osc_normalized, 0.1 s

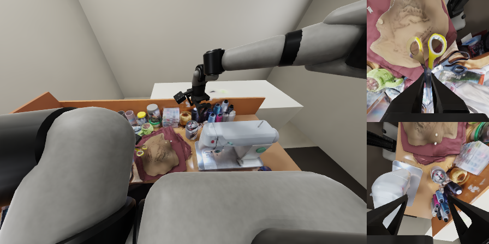R 473 -7 327, 1 0 -100, 92 39 1, 88. L 372 349 142, -8 -19 -98, -93 37 0, 15. Base. Camera 63 62 653, 70 -1 -72, -1 -100 0

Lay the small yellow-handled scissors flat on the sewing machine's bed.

[0.000, 0.000, 0.000, 0.000, 0.000, 0.000, -1.00, 0.000, 0.000, 0.000, 0.000, 0.000, 0.000, 1.00, -0.031, 0.000, 0.000]
